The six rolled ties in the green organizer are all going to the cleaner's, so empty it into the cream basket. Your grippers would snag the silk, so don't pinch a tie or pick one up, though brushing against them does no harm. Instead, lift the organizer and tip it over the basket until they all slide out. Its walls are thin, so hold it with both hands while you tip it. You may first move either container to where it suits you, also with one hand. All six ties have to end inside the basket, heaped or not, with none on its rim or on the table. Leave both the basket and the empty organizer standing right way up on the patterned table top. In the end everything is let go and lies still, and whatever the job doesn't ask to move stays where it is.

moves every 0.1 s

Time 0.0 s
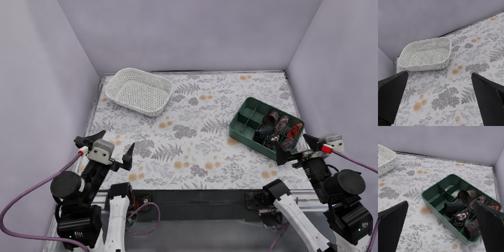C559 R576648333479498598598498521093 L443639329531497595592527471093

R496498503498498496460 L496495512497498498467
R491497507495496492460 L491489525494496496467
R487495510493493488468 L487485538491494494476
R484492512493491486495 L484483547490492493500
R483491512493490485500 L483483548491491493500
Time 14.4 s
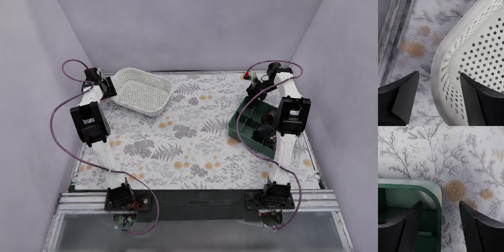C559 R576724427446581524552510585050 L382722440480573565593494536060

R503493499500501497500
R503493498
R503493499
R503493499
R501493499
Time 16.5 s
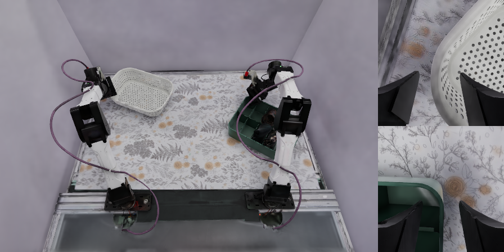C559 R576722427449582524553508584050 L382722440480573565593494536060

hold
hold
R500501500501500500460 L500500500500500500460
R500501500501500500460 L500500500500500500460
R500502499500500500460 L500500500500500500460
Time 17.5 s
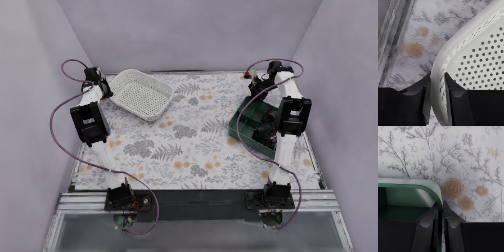C559 R576722428448582526553507584003 L382722440481573565593492536016

R500502497 L499501500
R500502497
R500502497
R500502497
R500502498
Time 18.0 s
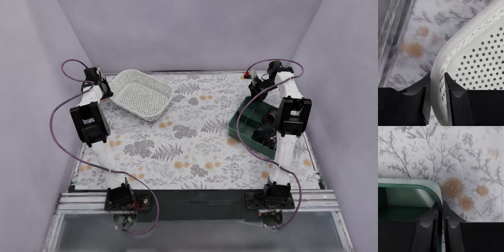C559 R576722428448582526553507584003 L382722440481573565593492536016

R500502498
R496501495500505500497 L510500500500500501490
R492501492500510500497 L521500499
R486500488501516500497 L534500497501496501490
R483499490502520499497 L546500496501494501490
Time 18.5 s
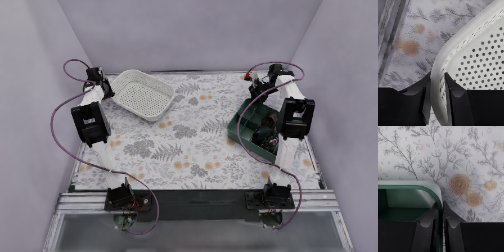C559 R576722423450581530560507580004 L387721439481573565593493536016

R483498495502519499497 L543499496501493501490
R477498493501521499497 L542500495501491500490
R474498491501523500497 L536501492502489500490
R477498491501522500497 L527501490502488500490
R474499487501523500497 L532501488501487500490
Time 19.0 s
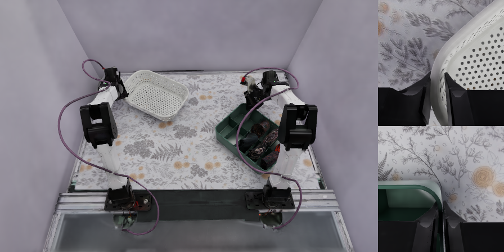C559 R568722414458582539575507566003 L404721437478574564592493539016

R472500485501525500497 L535502488501487500490
R475499486501523500497 L531502488501487500490
R471500483500524501497 L533503484501486500490
R470501484500526501498 L533503481501484501490
R474500487501524501498 L527503481500484501490
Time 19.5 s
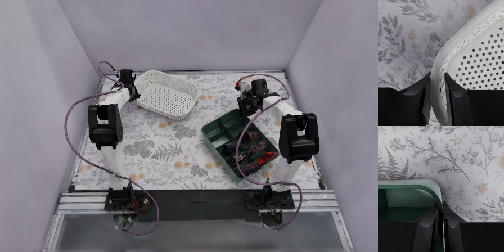C559 R558722404468582547588506548003 L419721434473574562588493546016

R471501484500525501498 L529504478500483501490
R469501484500527501498 L529505476499482501490
R473501487501525501498 L523505475499482501490
R469502485501526501498 L524505473499481502490
R468503484501527501498 L524506470499480502490
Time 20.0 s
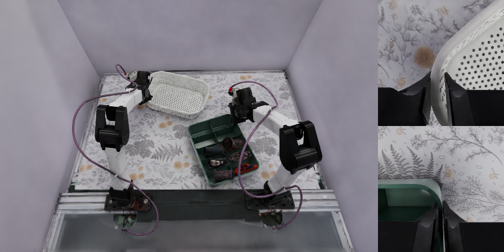C559 R547722395480583552596506527003 L433721429466574559583493556016

R470503486501525501498 L520506470499481502490
R467503485501526500498 L521506468498480503490
R468504485501526500498 L520506467498480503490
R470504485501526499498 L519506467497480503490
R480504491500521499498 L510504475498484503490
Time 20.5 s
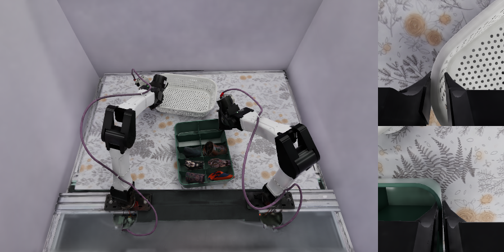C559 R533722387490583555599508507003 L445721422458574553573493568015

R483504496501516499498 L507504482498488503490
R484503501501512498498 L505506489499491503490
R481503502501509498498 L506505492500493503490
R479502503501507498498 L508506495500494503490
R481502504502505498498 L508508497500495502490
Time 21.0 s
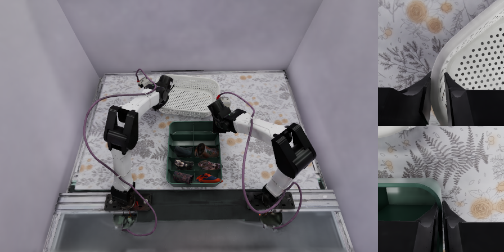C559 R528722384495583555600508497002 L449719419455574551571494571015

R484502505502504498498 L507509498500496502490
R485502506503504498498 L506511498500496502490
R484502506503503498498 L506511497500496502490
R484502507503503498498 L506511498500496502490
R484502507503503498498 L506511498500496502490
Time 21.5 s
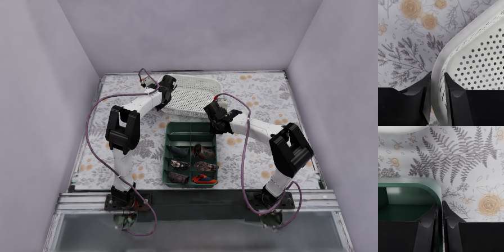C559 R525722382495584555600508496002 L452719419456573552571493570015

R487502508503503498498 L503511498500495502490
R489502508503503498498 L501511497499495502490
R491502509503503498498 L499511497499495502490
R492502509503502498498 L498512497499495502490
R492502509503502498498 L498512497500495502490
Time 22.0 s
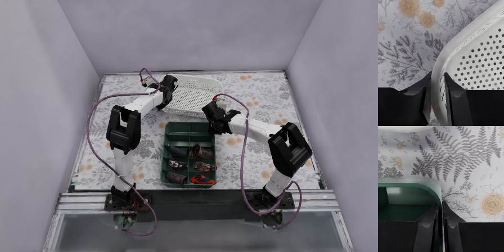C559 R524722382496584555600508496002 L453719419456574552571493570015

R492502509503502498498 L498512497500496502490
R494502509503502498498 L498511498499496503490
R496501508503502498498 L496509498499497503490
R498502507503502498498 L494507498499498504490
R500502506502502499498 L493504497499499504490
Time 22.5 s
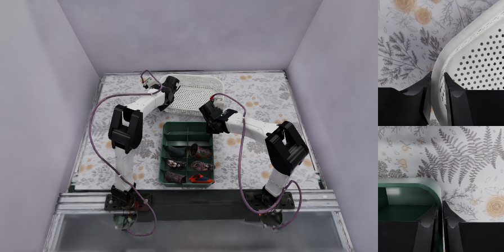C559 R521722383496583555600507496003 L455721420456573552568490572015

R502502505502502499498 L492503496498499504490
R502502505 L492503496498500504490
R502502505 L492503496498500504490
R502501505 L493503496498500504490
R502502504 L494503495498500504490
R502502504 L494503495498500504490
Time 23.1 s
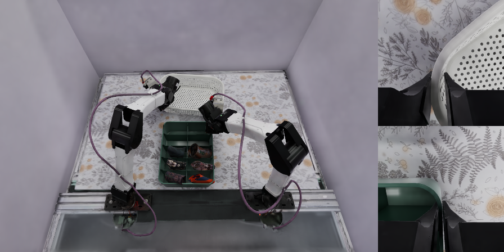C559 R521722383497583556600507496003 L455721420455573552568490572015

R502502504 L494503495498500503490
R502502504 L494502496498500503490
R502502504 L495501496498500503490
R502502504 L496500496498500503490
R502502504 L496500497498500503490
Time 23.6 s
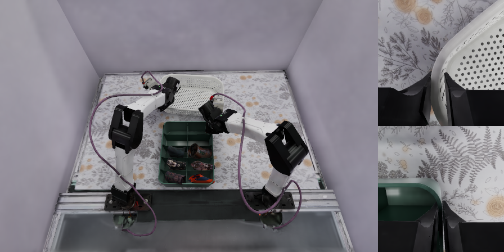C559 R521722383497583556600507496003 L455721420455573552568491572015

R502501504 L496500497498500502490
R502501504 L496500497498500502490
R502502504 L497500497
R502502504 L497500498
R502502504 L498500498
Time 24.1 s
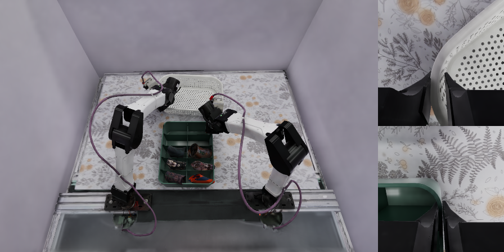C559 R521722383497583556600507496003 L454721419453572551568493573016

R502502504
R502501504
R502502504
R502501504
R502501504501502500540 L500500500499501499535
R502502504501502500540 L500500500499501499535
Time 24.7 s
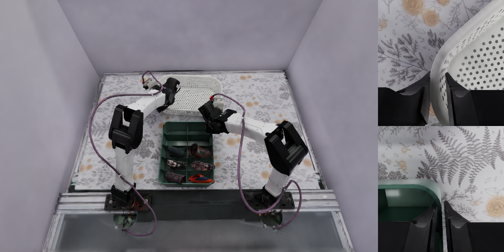C559 R522723383498583556600506494023 L451722417449571548569500572032

R502501503501501500540 L503500502500500498531
R500496502501499501511 L515498512507499490500
R499493501501498501507 L520496516509499488500
R499494499 L520496517510499487500
R499494498 L519496515509499488500
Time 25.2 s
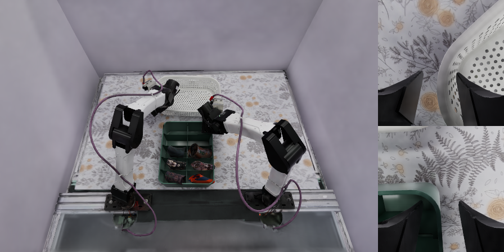C559 R522724384500583556600505493049 L449723415446571545569506572049

R499494499 L518496515508500489500
R499495499 L515495512507500491500
R499495499 L511495509505500494500
R499496498 L507495506504500496500
R499489496 L507481500
